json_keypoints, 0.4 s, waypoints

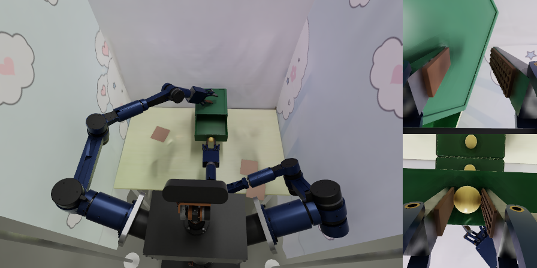R 441 -41 191, 94 1 -35, -1 100 0, 30. L 684 -47 256, 39 -67 -64, 32 -55 77, 44. Camera -187 -29 1282, 52 3 -85, 4 -100 -1
{"right": {"points": [328.9, -42.3, 232.7, 441.6, -66.2, 190.9, 441.1, -16.3, 190.7]}, "left": {"points": [637.7, 32.7, 332.6, 694.6, -64.8, 281.0, 674.3, -29.7, 231.8]}}

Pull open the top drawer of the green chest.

{"right": {"points": [319.8, -42.5, 234.9, 432.2, -74.2, 192.2, 431.5, -8.6, 191.9]}, "left": {"points": [637.8, 33.3, 334.8, 693.5, -64.9, 282.6, 673.0, -28.5, 232.8]}}
